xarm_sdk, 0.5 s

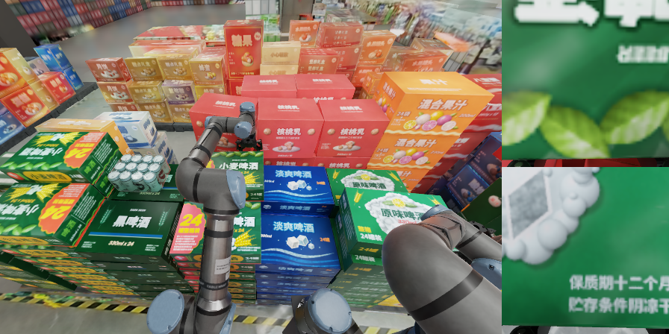R 153 -745 1064, 20 -1 -98, -14 -99 -1, 87. L 771 -9 1080, 1 -1 -100, 4 100 -1, 87. Camera -120 -32 1865, 71 2 -71, -1 -100 -3
right.set_servo_cartesian([153.1, -745.0, 1063.8, -179.1, -11.4, -8.4])
right.set_gripper_position(844)
left.set_servo_cartesian([770.9, -8.7, 1079.9, -179.6, 0.8, 177.5])
left.set_gripper_position(842)

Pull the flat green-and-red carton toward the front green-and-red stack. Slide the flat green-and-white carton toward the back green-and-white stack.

right.set_servo_cartesian([153.8, -746.5, 1065.4, -179.2, -11.4, -7.6])
right.set_gripper_position(848)
left.set_servo_cartesian([768.9, -13.7, 1079.9, -179.7, 0.8, 176.5])
left.set_gripper_position(844)
